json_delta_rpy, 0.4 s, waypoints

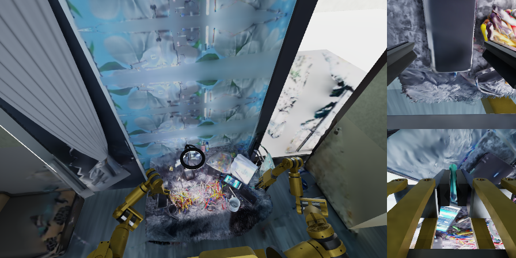R 477 -424 68, 8 25 -97, -94 34 1, 7. L 476 314 61, 0 1 -100, -4 -100 -1, 88. Camera -58 78 1318, 70 -4 -71, -9 -99 -3

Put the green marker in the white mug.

{"right": {"position": {"x": -0.1, "y": -0.6, "z": 3.4}, "rotation": {"roll": -8.0, "pitch": -8.6, "yaw": 44.6}, "grip": 0.00}}
